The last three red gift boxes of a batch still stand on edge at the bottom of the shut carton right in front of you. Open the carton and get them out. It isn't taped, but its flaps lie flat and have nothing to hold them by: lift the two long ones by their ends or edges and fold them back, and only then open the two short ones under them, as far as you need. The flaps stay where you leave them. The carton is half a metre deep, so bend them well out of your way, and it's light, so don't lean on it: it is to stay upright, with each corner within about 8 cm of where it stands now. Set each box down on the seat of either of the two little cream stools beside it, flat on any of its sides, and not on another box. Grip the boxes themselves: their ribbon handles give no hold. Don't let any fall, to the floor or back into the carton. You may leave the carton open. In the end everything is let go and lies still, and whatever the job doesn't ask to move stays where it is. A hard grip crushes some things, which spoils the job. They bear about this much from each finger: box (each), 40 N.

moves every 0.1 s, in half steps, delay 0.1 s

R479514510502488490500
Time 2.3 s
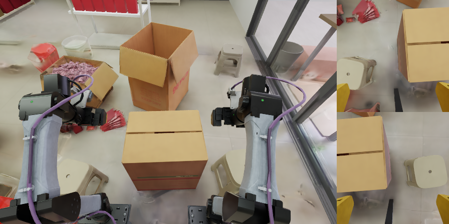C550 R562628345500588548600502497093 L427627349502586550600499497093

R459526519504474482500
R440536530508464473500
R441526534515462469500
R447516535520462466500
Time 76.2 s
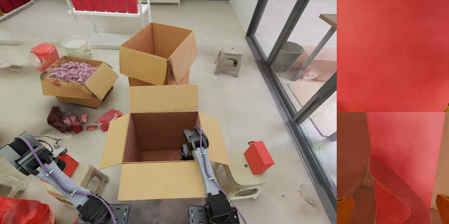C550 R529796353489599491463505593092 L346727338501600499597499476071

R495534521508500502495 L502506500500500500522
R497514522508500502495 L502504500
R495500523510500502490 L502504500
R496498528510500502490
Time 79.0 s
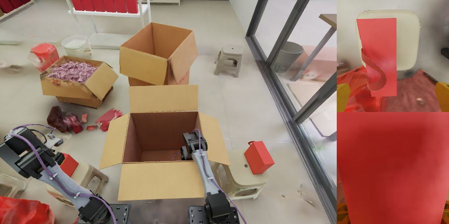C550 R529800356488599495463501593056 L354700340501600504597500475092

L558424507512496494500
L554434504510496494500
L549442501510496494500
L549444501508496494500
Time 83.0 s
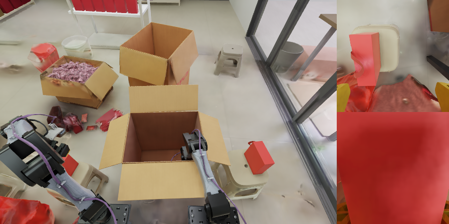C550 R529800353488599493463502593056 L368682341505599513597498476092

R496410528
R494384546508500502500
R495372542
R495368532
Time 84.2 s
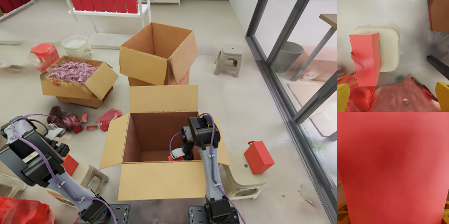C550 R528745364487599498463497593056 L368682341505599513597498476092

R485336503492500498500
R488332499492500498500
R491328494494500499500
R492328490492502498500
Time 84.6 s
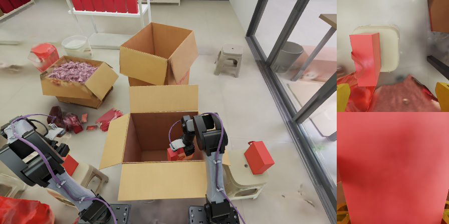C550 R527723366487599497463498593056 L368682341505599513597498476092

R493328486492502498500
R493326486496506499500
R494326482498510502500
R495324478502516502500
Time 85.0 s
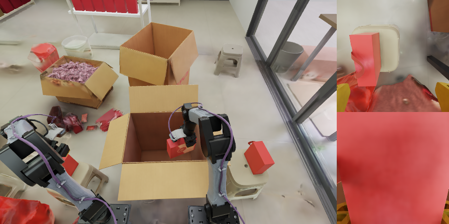C550 R526700367487599498464497593056 L368682341505599513597498476092

R494324480505520503500
R497328479509524506500
R499330479509526506500
R514352476506530508500
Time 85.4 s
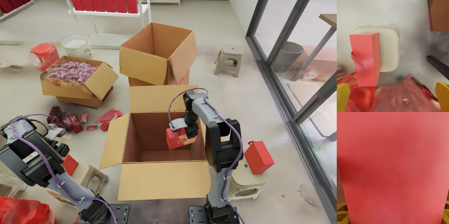C550 R526676368486599506472491595056 L368682341505599513597498476092

R527372473505536507500
R551408466501544506500
R570432464497552505500
R579450467497556505500
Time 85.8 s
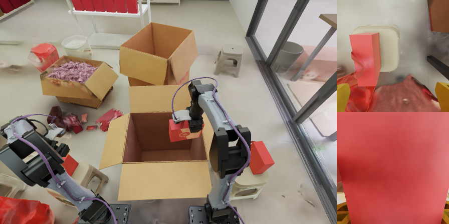C550 R533664365486599509489489599056 L368682341505599513597498476092

R581462467497556505500
R556472472499542506500
R556476472499540506500
R560478472499544504500
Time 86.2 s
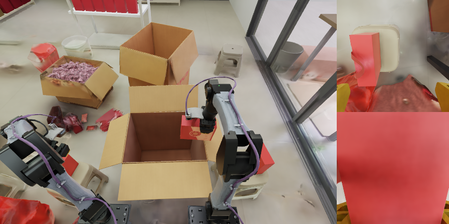C550 R546662363487599511512491599056 L368682341505599513597498476092

R546476476499536504500
R557474474501540504500
R561474473501542504500
R549476474501536504500
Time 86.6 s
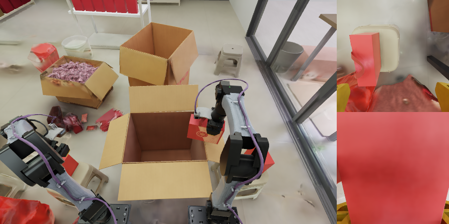C550 R556662360489599511531493595056 L368682341505599513597498476092

R557476476501540504500
R559476474499542504500
R542476477500534502500
R553478475500540502500
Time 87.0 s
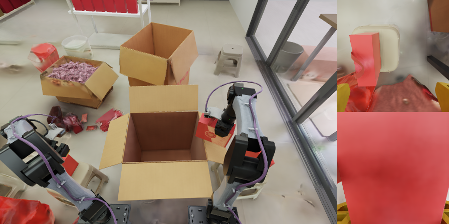C550 R567662357490599511549495587056 L368682341505599513597498476092

R559478474500542502500
R548478480502536502500
R558486478500540502500
R560494481500542502500
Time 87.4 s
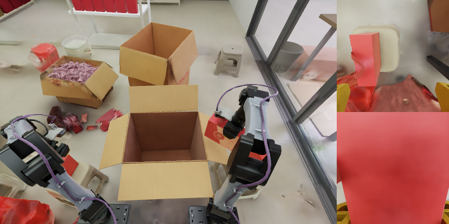C550 R577662354491599512564497577056 L368682341505599513597498476092

R546494486500536500500
R554510486500538502500
R558526488500540502500
R551530493500536500500
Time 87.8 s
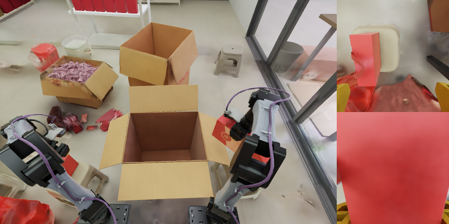C550 R585663350492599512576499565056 L368682341505599513597498476092

R558542497500538500500
R559552503500538498500
R560556505500538498500
R565564504500540498500
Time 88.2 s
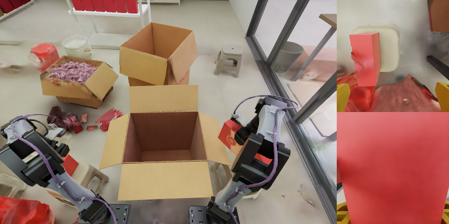C550 R592670347492599511587501550056 L368682341505599513597498476092

R564566506503540497500
R565572504503540495500
R549552509503530495500
R551552511504530493500
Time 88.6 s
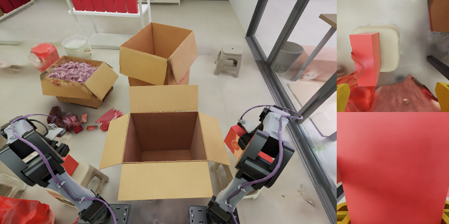C550 R600681345493599510594503535056 L368682341505599513597498476092

R553558512504534493500
R558572505501538494500
R556584504501536496500
R552586508501530494500
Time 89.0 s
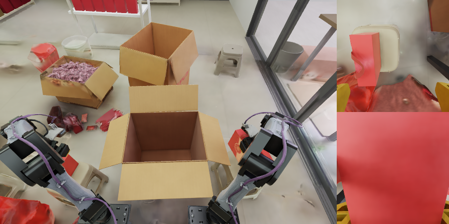C550 R605692344494599510598504521056 L368682341505599513597499476092

R543578510504522493500
R536578512504516491500
R532582513506512491500
R529576515506508491500
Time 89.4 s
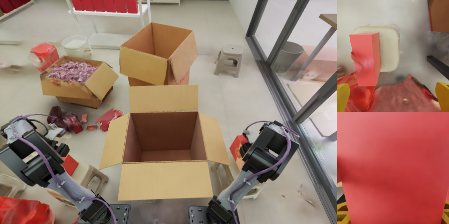C550 R608705344495599510599504514056 L368682341505599513597499476092

R525574516506508493500
R525564516506506493500
R521556515504506493500
R519548515504506493500
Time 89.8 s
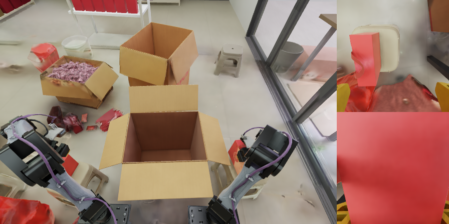C550 R609716344495599511599504513056 L368682341505599513597499476092

R518534512504506493500
R516530512504506493500
R514528509503506495500
R515528507501506496500
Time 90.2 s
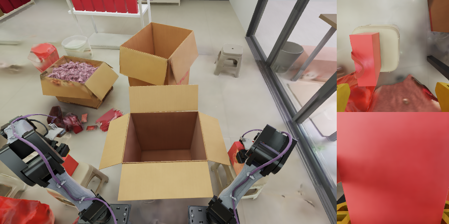C550 R609720344496599512599503513056 L368682341505599513597499476092

R513528507501506496500
R511528507501506496500
R511526507501506496500
R511524505501506496500
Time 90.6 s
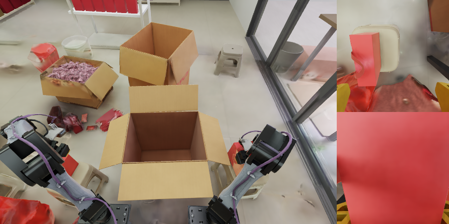C550 R609723344496599512599502513056 L368682341505599513597499476092

R509518504501506496500
R509512504501506496500
R509510504500506498500
R509508504
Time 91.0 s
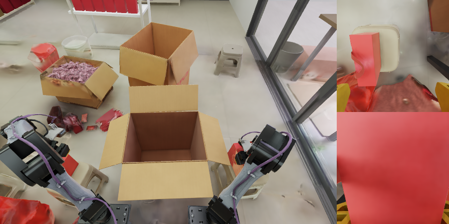C550 R609724344496599512599502513056 L368682341505599513597499476092

R509508504
R509506504
R509502504
R509498504
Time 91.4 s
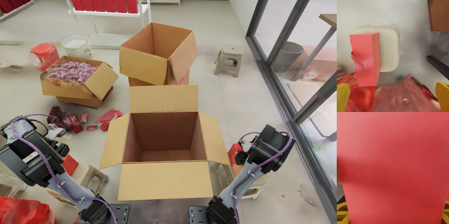C550 R609726344496599512599502511056 L368682341505599513597499476092

R509496504
R507496506
R505496505
R503498505
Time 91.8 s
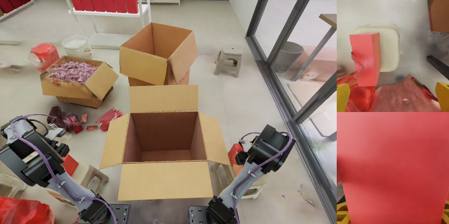C550 R610725345497599512599501510056 L368682341505599513597499476092

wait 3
R498506500
R497514497
R493520494
R492524492
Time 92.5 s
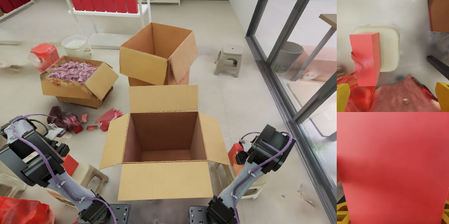C550 R611726345498599513599501510056 L368682341505599513597498476092

R490520490
R487516487
R487512487498498502521
R487510487498498502521
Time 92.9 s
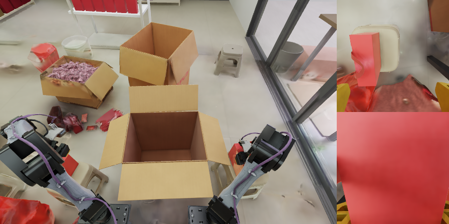C550 R611728346499599514599500510063 L368682341505599513597498476092

R485510486495498503513
R483510484
R487508487
R490506490
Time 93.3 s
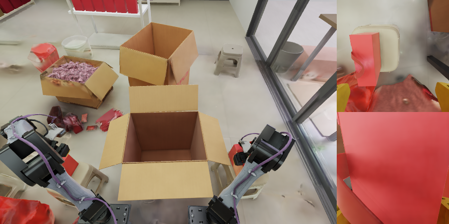C550 R611728345498599513599500510076 L368682341505599513597498476092

R493502494
R495502497
R502470502
R506440508
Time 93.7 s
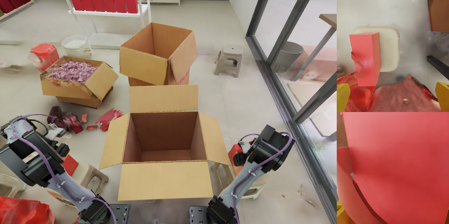C550 R610729344498599513599501510076 L368682341505599513597498476092

R510412512
R518382522
R509354531508500494505
R495340530510500494505
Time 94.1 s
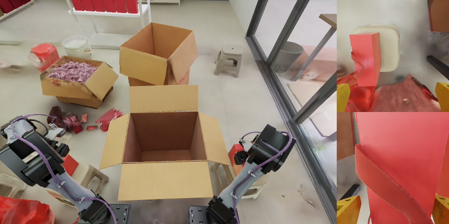C550 R611720345497599511599502510078 L368682341505599513597498476092

R473338527509500498509
R459338528508500502507
R451340528507502504510
R447338527507504504506
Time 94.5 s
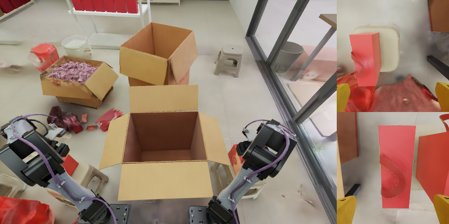C550 R609699350499599514599499512089 L368682341505599513597498476092

R457378517507504504500
R470416506505504505500
R479452495503504507500
R484462498503504505500
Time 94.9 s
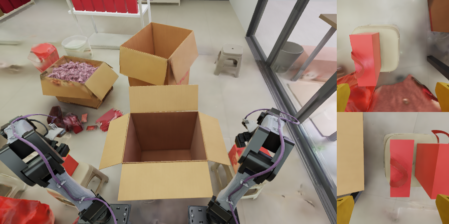C550 R605689352499599514599500512092 L368682341505599513597498476092

R490462506508504502500
R494462509508504502500
R495464511508502500500
R495468511508500500500
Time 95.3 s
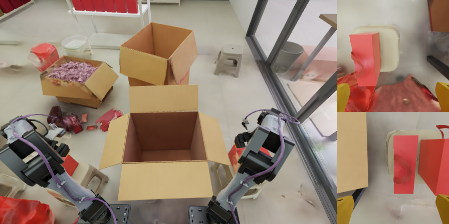C550 R604687351498599514599501510092 L368682341505599513597498476092

R494478507506500499500
R495492503
R498502502
R500506502
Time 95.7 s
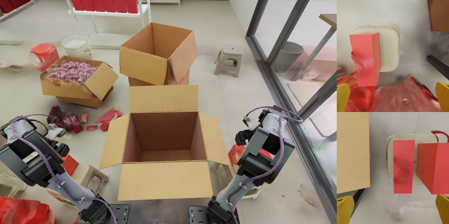C550 R603683352498599517599500510092 L368682341505599513597498476092

R500506502
R500506502
R502504500
R502504500
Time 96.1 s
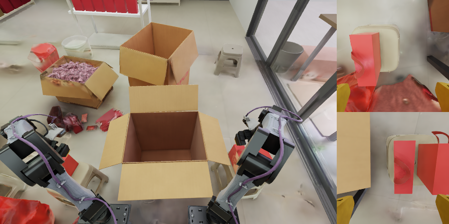C550 R603683352498598517599500510092 L368682341505599513597498476092

R502504500
R502504500
R502504500
R502504500
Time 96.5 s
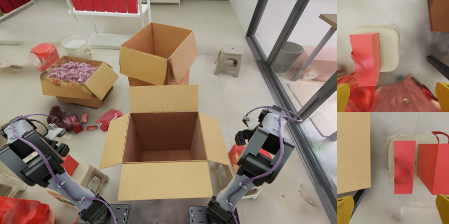C550 R603683352498598517599500510092 L368682341505599513597498476092

R502504500
R502504500
R502504500
R502504500
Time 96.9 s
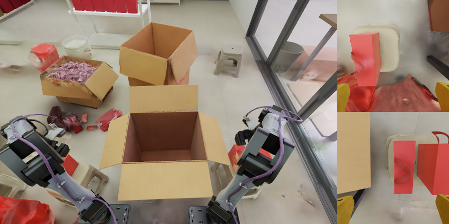C550 R603683352498598517599500510092 L368682341505599513597498476092

R502504500
R502504500
R502504500
R500504500
R500504498
R500504498
R500504498
R500504498
R500504498
R500504498
done
